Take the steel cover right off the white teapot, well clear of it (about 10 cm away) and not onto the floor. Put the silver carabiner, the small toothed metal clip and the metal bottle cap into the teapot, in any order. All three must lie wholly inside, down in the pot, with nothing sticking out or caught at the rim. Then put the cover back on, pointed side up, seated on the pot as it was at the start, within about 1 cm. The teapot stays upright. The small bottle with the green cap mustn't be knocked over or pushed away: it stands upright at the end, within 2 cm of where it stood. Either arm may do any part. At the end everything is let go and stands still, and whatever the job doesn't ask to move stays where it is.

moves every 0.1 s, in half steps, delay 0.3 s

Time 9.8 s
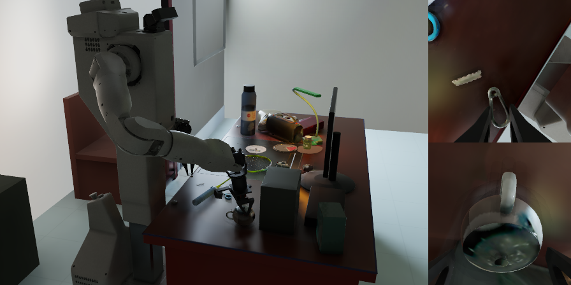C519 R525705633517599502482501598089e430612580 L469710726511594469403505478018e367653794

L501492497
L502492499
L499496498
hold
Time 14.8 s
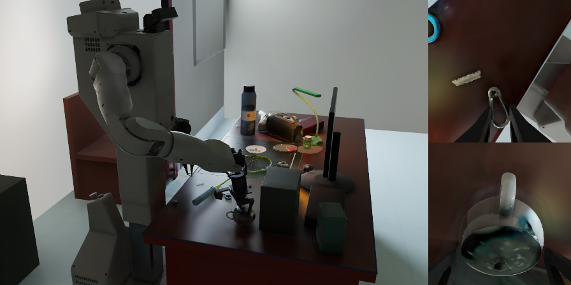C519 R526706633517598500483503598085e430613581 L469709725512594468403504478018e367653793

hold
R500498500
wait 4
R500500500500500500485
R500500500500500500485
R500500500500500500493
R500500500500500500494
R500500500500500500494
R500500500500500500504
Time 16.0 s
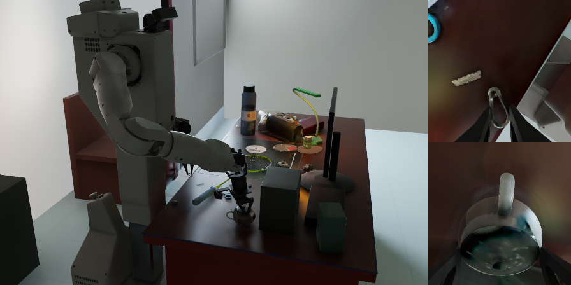C519 R526706633517598500483503598076e430613581 L469709725512594468403504478019e367653793

hold
hold
hold
hold
R500500500500500500514
R500500500500500500508
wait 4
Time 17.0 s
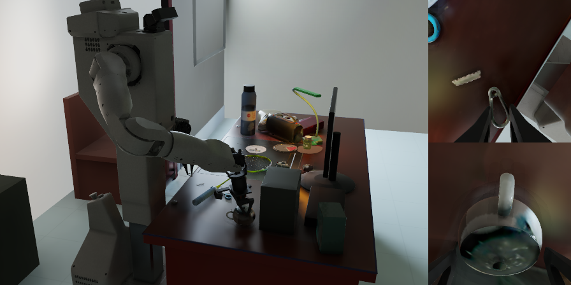C519 R526706633517598500483503598085e430613581 L469709725512594468403504478018e367653793

R502500499500500504500
R503500501499500509500
R505498502500500511500
R510496505499498509500
R509496507
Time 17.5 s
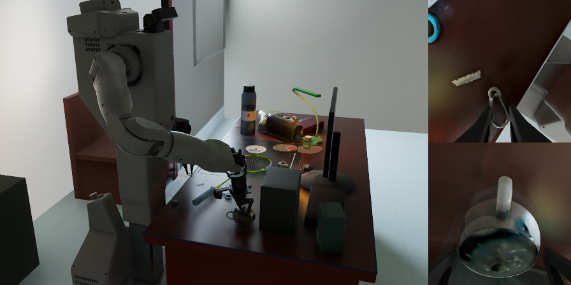C519 R524707633514599501483502599084e431613581 L469709725512594468403504478018e367653793

R506498504
hold
hold
hold
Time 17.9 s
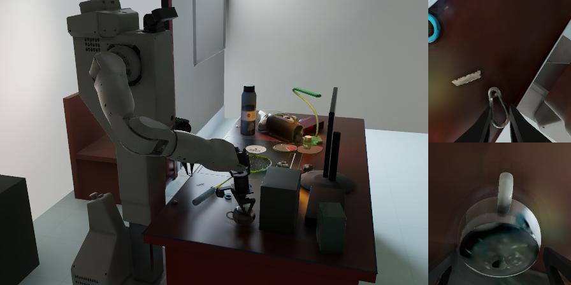C519 R526706634511599500482501598084e433613582 L469709725512594468403504478018e367653793

hold
R504500500
R506500500503500501500
R504498500
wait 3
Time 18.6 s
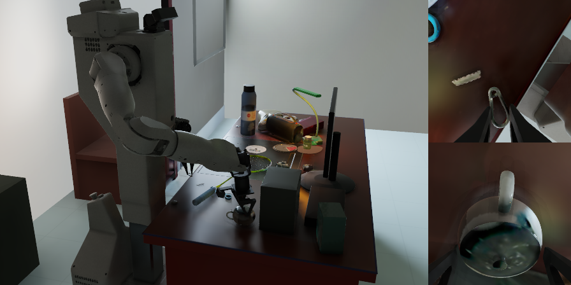C519 R526706633509600501482501598084e434613582 L469709725512594468403504478018e367653793

hold
hold
R500498500
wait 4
R499500498500500500486
R499500498500500500486
R500500500500500500493
hold
hold
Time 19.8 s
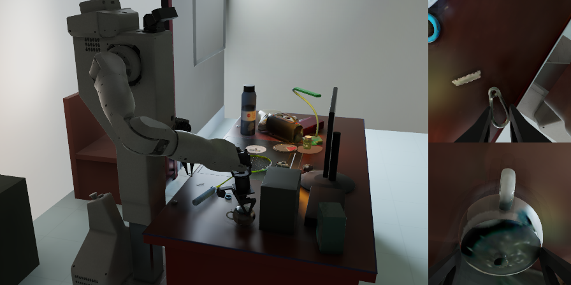C519 R527706633510600501482501598073e434613582 L469709725512594468403504478018e367653793

hold
R500500500500500500507
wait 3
R499494498
R499490498
R499486498
R499484498
R499488498
R499494496
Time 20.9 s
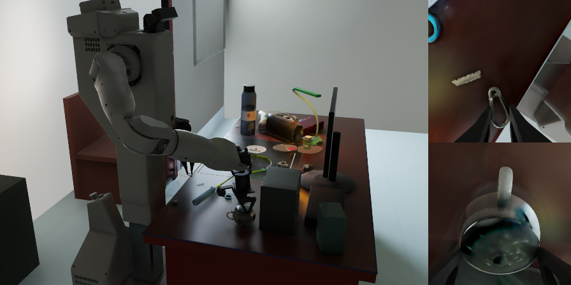C519 R527704634510600502482500598073e434612582 L469709725512594468403504478018e367653793

hold
hold
hold
hold
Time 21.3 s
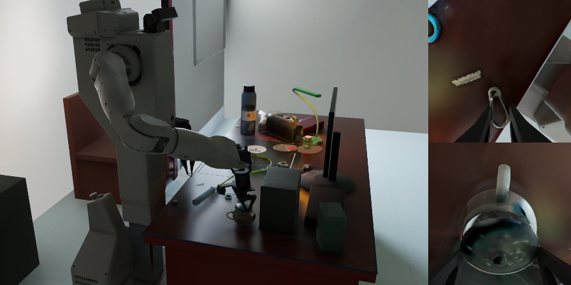C519 R527703634510600502482500598073e434610581 L469709725512594468403504478018e367653793

R497488499 L504478494488504502490
R497478499 L507456489474508505490
R499470498 L513440484468510506490
R500468496499502498500 L513438482465512505490
R489476493499506498500 L521444471467512504490e537522518
R474486495500508500500 L531450463472510500490e550532513
R467492493500508500500 L540462453481512496490
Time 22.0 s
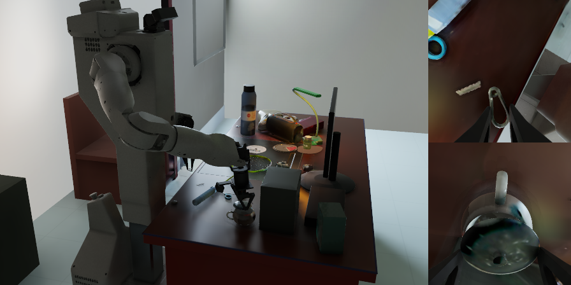C519 R525699634509600501482500598073e433608580 L469699722504585448401495485018e369655794

R467492491500508500500 L541474446487510494490
R467496491500508500500 L543486439492508495504
R465500492500508500500 L542494437495508493490
R465502492500508500500 L542496437497508493493e572540481
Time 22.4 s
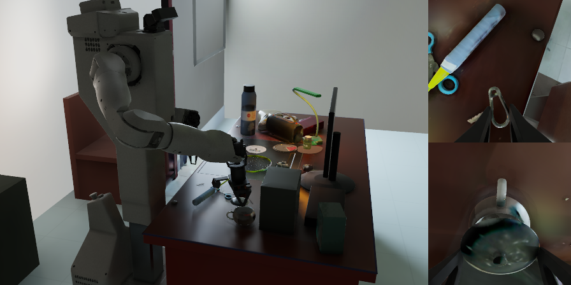C519 R521695632510599500488501599073e429606577 L476690714501576436400495492018e378660794

R464504495500508500500 L546498440500506494493e573536483
R463504493500508500500e463510493 L547500444502506493493
R463502493501508502500e461512493 L546500442501506491490
R459506494501508502500 L545498438499506492490
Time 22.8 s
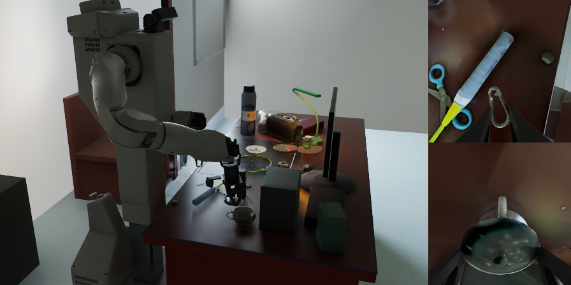C519 R514695631511599500493501600073e423605575 L482689701499574433400498499018e389667788

R461506493501508502500 L542498437499506492490
R464504495502508499500 L546498440499506492490
R465502492500508500500 L545498438500508494490e570520469
R465502492500508500500 L545498438502506493490e572518469
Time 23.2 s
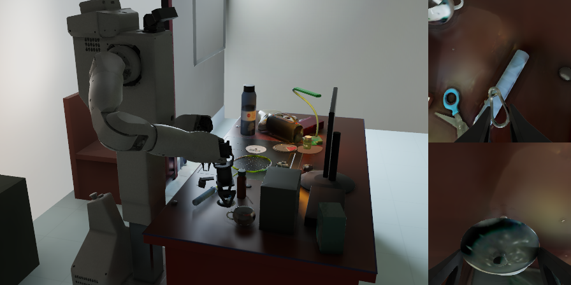C519 R507696630509600500498501600073e416606574 L490689689501575433400503503018e402673783

R465502492500508500500 L548498439501506491504
R465504492500508500500e463508497 L548500441501506491490
R465506492500508500500e461510498 L546500440501506491493
R459514494501510502500 L544498436503506490494
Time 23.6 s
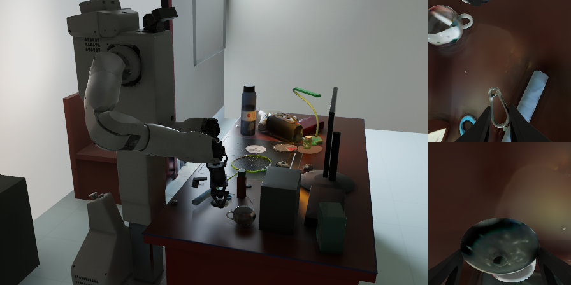C519 R501695629511599499504501600073e410605572 L498689677501575433401508508018e414676775

R456516495501508504500 L545498438503506492493e576504469
R466512494500508500500 L545502438507506491490e581502471
R467514493500508500500 L548504441509506490490
R466516496500508500500 L551506442513504489490
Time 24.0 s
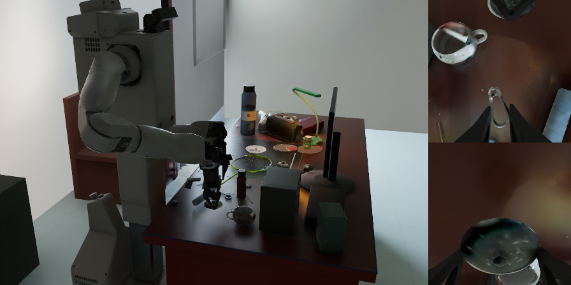C519 R494697627510600499509500600073e404606571 L506690665502576435402513512018e425677768

R467516493500510500500 L546506440513504489504
R467520493500508500500e468510501 L542504437515506490490
R469522492500508500500e469514503 L544506441519506488493e584484455
R464526496501508502500 L548508441521506488494e585480455
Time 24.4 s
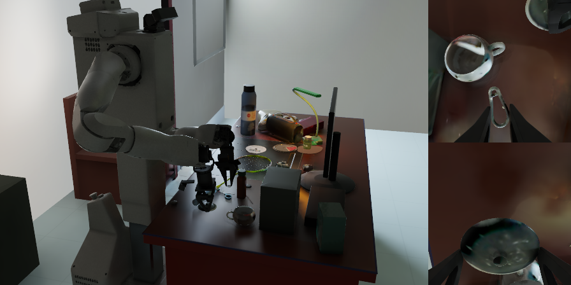C519 R488699627510599499516500599073e399606571 L514692654504581441403518518018e439676761

R463528497500508504500 L549508443519506488493
R480516497 L534504466512502493490
R486516497500504500500 L522502474509500496490
R486522497501504497500 L514508475509502496504
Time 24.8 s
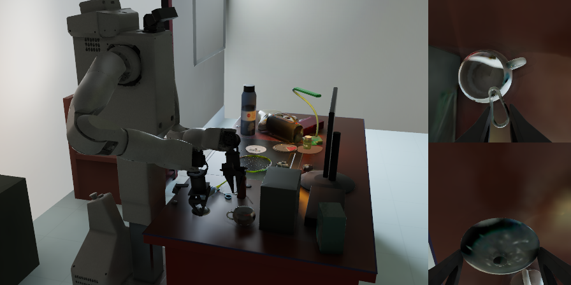C519 R482704626509600498521500598073e394607571 L521694642508587452406522525018e452674753

R481526494499506498500 L517514472511504496500
R475528497500506500500 L522508473509504495490
R484526497 L520508480507502495490
R494522496e492518507 L512514487
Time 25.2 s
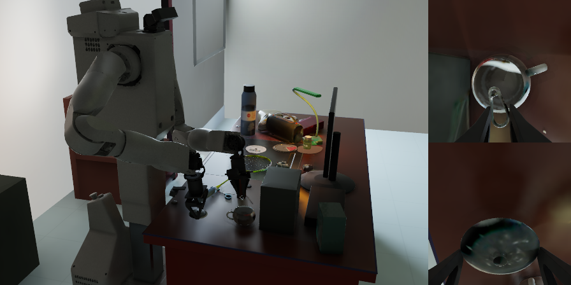C519 R480706625511599497524500597073e392607571 L525696637510590458407523528018e458671747

R499516498e494518507 L505514492504500499504
R494516502 L502514495e513496499
R489518506 L502512495502500499490e514496503
R500512504 L507508497
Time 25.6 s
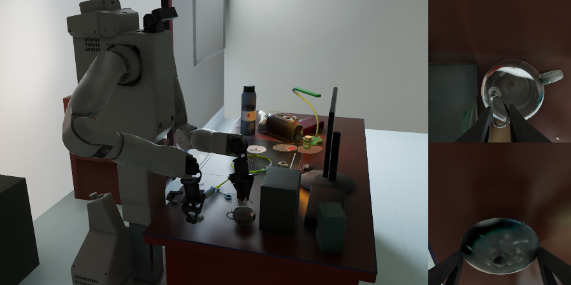C519 R479710623511599496526501597073e390609572 L527698634511591461407524529018e462669743

R503510503 L511512500504500499504
R501510504 L508512499
R501512504 L507512497502500499490
R501512504 L507510497
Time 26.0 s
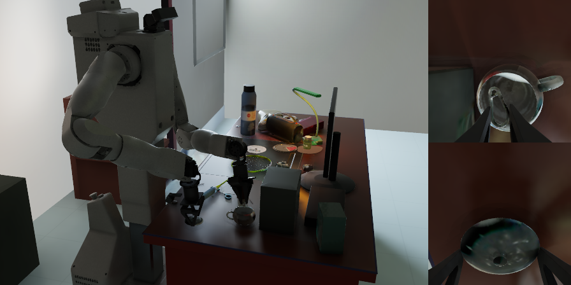C519 R477712624510599497526501597073e390610572 L527700633511592462408524530018e462669743

R501508502 L503506497
R501504504
hold
hold
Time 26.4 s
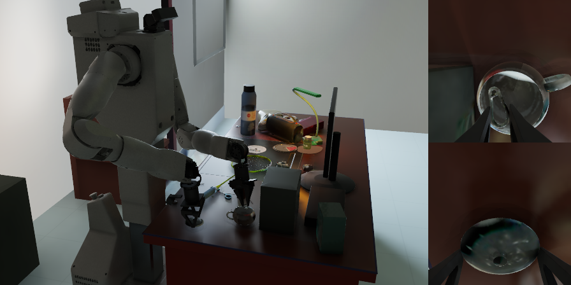C519 R477714624510599497526501597073e390611573 L528702633511592463408524530018e463668743

hold
hold
hold
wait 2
L501512497
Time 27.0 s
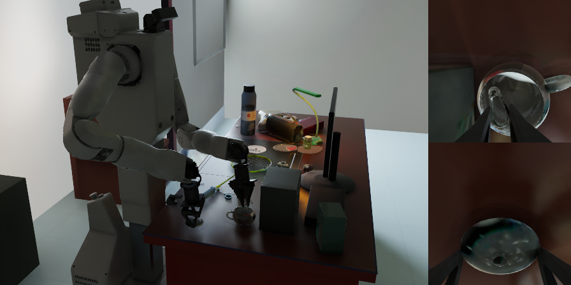C519 R477714624510599497525500597073e391611573 L528702633511592463408524530018e463668742

L500522494
L495526493
L496518495
L497514499
L498516501e510500509
L499520503e511500511
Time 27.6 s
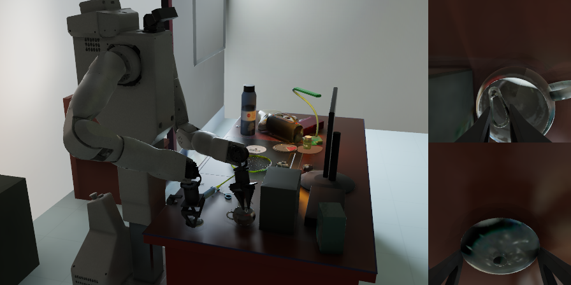C519 R477714624510599497525500597073e391611573 L528705631512592463408524531018e463668741

L501522508
L503520507
L501512504
L499506503502500499514
